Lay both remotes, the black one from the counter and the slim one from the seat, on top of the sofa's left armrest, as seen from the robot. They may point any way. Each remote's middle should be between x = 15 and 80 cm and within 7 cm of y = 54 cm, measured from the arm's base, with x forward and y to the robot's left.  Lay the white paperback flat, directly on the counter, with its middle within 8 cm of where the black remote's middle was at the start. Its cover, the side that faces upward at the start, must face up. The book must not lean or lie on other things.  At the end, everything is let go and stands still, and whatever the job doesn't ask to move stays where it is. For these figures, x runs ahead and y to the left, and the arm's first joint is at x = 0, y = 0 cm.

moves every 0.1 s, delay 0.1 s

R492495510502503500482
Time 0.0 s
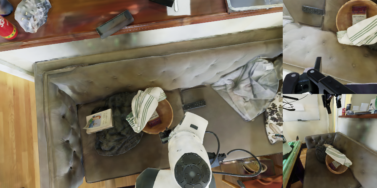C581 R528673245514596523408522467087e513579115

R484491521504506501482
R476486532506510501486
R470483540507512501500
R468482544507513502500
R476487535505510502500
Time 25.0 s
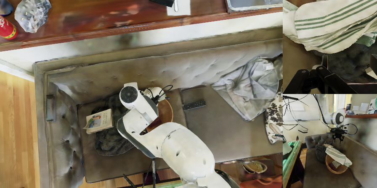C581 R486752270504600496442499418069e527606200

R542498508501487502500
R534497508502489502500
R536498508502489502500
R537498508502488502500
R542498508501487502500
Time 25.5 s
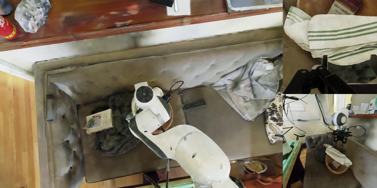C581 R499753271503600497451499413069e533606197

R534497508501489501500
R536498509502489502500
R537499510502488502500
R542500510502487502500
R534500510502490502500
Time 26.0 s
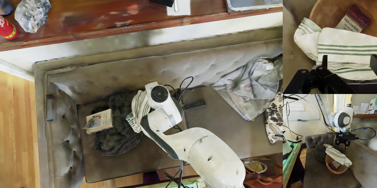C581 R515753271503600497462498407069e540606194

R536502511502490502500
R537504512502489503500
R541507514501487503500
R533507515502489503500
R534511516502489504500
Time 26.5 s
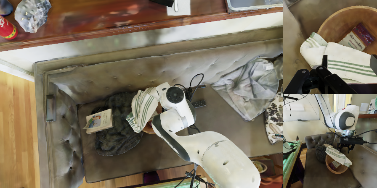C581 R528754271503600498472499404069e545607192

R535514516502489504500
R540517517502488504500
R533515517502490504500
R534518517502490504500
R535521517502489505500
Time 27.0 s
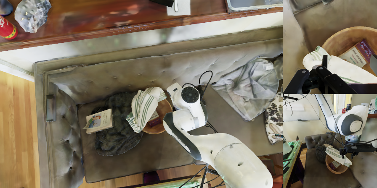C581 R543757272502600498483498402069e552611190

R539523518502488505500
R532520517501491505500
R533524517501491505500
R534526516501491505500
R538529515501489505500
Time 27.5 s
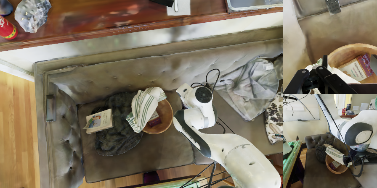C581 R556763274499600499493499400069e559618190

R531525514500491504500
R532528513500492505500
R533531513499492505500
R536535513499491505500
R529530512500492505500
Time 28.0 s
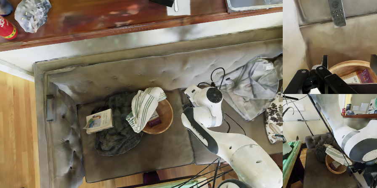C581 R568771275496600499503499400069e565627190

R529533512500493506500
R529536511499493506500
R533539511499492507500
R526534511499494506500
R525537511500494507500
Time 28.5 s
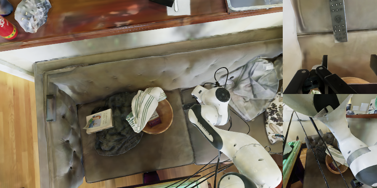C581 R579781276494600498511499401069e570639190

R524540511500494507500
R526542510500494508500
R522537509500495507500
R520535509500496507500
R516532508500496507500
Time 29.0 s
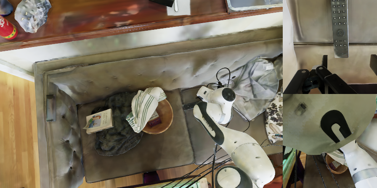C581 R587792277490599497518499402069e572652191

R514528508499496507500
R510525509499497506500
R507522509500498506500
R504519509500498506500
R503517508500498506500
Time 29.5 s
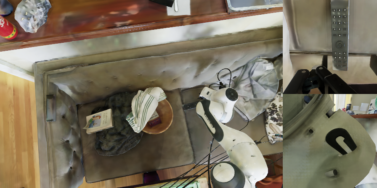C581 R592799278489599496521499402069e572661191

R503516506500498506500
R503515506500498506500
R502515505500499506500
R501513505500499506500e490520507
R499510504500499506500e491516507
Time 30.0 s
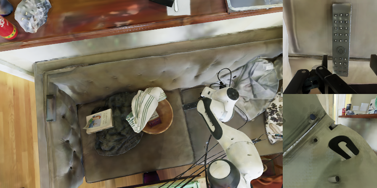C581 R595802279487599496522499403069e570666192

R498508503500499505500
R498507503500499503500
R498506502500499503500
R499506501500499503500
R500506500
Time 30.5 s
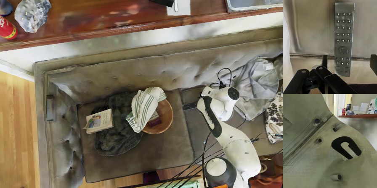C581 R594803280485599496523500403069e569668193

R501504501
R501502501
hold
hold
hold
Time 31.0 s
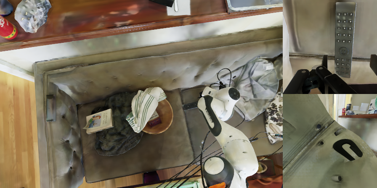C581 R594805280483599496524500403069e568670194

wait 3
R498513497
R496526495
R495538494500501499500
R496544495
R498542499
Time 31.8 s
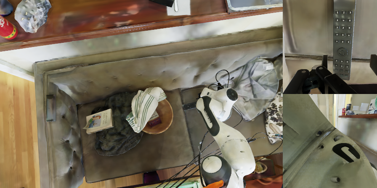C581 R592812277482598494523499403069e567674194

R501536502502500497500e480532507
R503526505503500497500e483523507
R505520507503500497500
R505516508503500497500
R505514506503500497500
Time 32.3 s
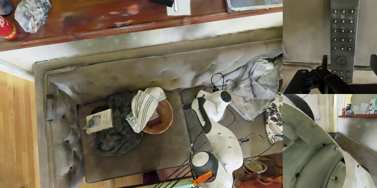C581 R591821277483598494523498403069e562683196

R504515504503500498500
R504515502502500498500
R503515503502500498500
R503515503
R502512502
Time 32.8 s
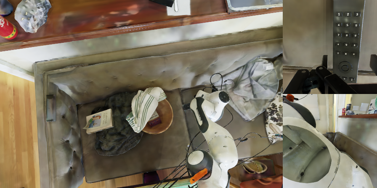C581 R591825277484599495524499403069e559687196

R503509502
R504506502
R505504502
R505504501
R504504500
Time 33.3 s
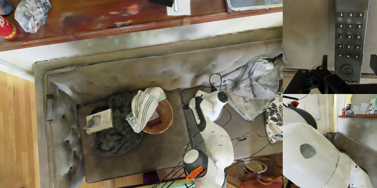C581 R591826277484599495524499403069e557690196

R503504500
R501503501
R501502502
R500501502
hold
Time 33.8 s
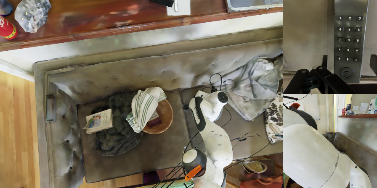C581 R592827277485599496524499403069e556691196

hold
R499501499500501500460
R500500499500500500460
R500500500500500500460
R500499500500500500460
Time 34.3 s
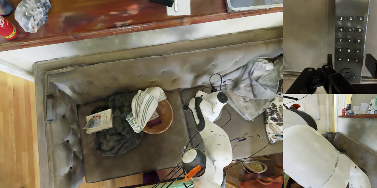C581 R591827277485599496523500403046e556691196

R500499500500500500460
R500499500500500501460
R500499500500500501460
R500499500500500500460
hold
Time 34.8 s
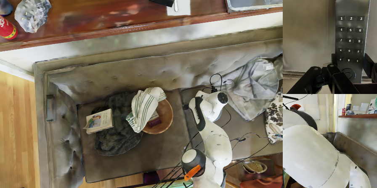C581 R592827277485599497523500403044e556691196

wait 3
R500498499
hold
R499498499
R499498499
R499498499
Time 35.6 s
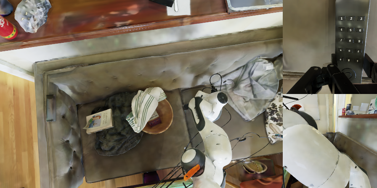C581 R592827278486599497524500403044e556691197

hold
hold
hold
hold
hold
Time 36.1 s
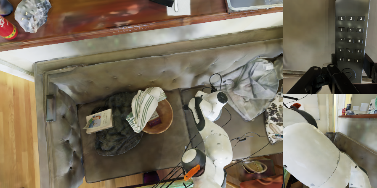C581 R591827277485599496524500403044e556690197

hold
hold
hold
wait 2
R502489502
R506478503
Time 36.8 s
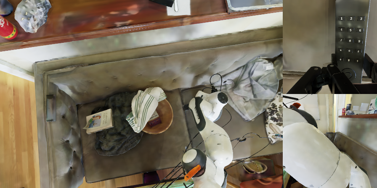C581 R592827277485599496523500403044e557687197

R506458503499501500490
R505442501498502499490
R491431498496505497490
R477426493493508494490
R462427487490510492490e492395518
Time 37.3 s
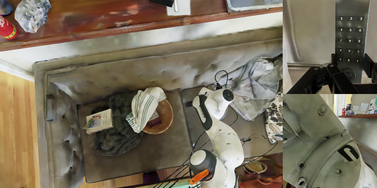C581 R592810282486599498517500401044e560671200

R454428483489511490490e478397519
R450429482489512488490
R449429483489514488490
R448430483490514489490
R449431484491515489490
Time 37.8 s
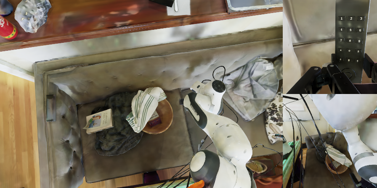C581 R577789280496599488501488401044e554644205

R446435482492515490490
R443438481492515490490
R446448481494513492490
R451456482495511493490
R456463484496510494490
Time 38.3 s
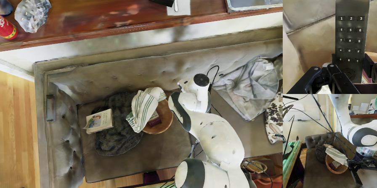C581 R554767275504598481479482404044e539621205

R470474488497507495490
R470478489498506496490
R466479490498507496490
R460478490499508496490
R467481494499505496490
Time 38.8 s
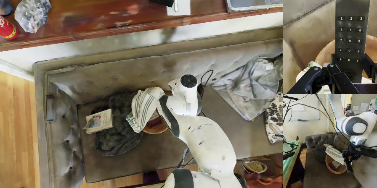C581 R543761270505597478468481407044e532612202

R464482494500505496490
R462483493501506496490
R457484492502507497490
R465486496502505497490
R463487496504504498490
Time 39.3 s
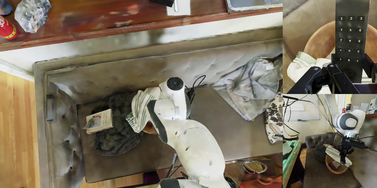C581 R528757264507597477458482411044e524606200

R461489496504505498490
R455489494505506498490
R463491497504504498490
R460490497504504498490
R458489497505505498490
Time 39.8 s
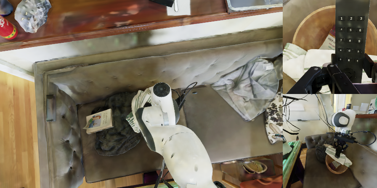C581 R516755260508597479450486414044e518601197

R453489495505506498490
R461490498504504498490
R458490497504504498490
R456489497505505498490
R452489496505506498490
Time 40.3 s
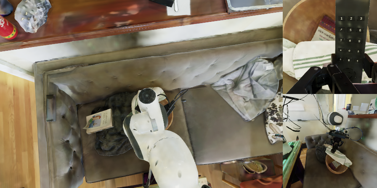C581 R504754255509598481444490418044e512598195

R460490498505504499490
R458490498505504499490
R456490497505505499490
R451489496505506499490
R458490498504504499490
